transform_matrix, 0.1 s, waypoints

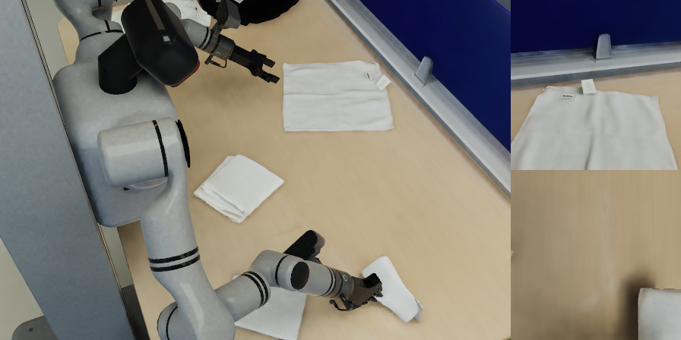R 387 -323 36, 69 2 -72, 72 4 69, 9. L 424 327 143, 80 -21 -56, -24 -97 2, 64. Camera -70 -785 1082, 25 62 -74, 93 -37 0
right matrix: -0.039 0.723 0.689 0.387 0.999 0.037 0.018 -0.323 -0.012 0.689 -0.724 0.036; gripper: 0.009
left matrix: 0.549 -0.241 0.801 0.424 -0.118 -0.970 -0.212 0.327 0.828 0.021 -0.561 0.143; gripper: 0.064

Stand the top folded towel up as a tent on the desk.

right matrix: -0.023 0.730 0.683 0.384 1.000 0.011 0.021 -0.322 0.008 0.684 -0.730 0.032; gripper: 0.000
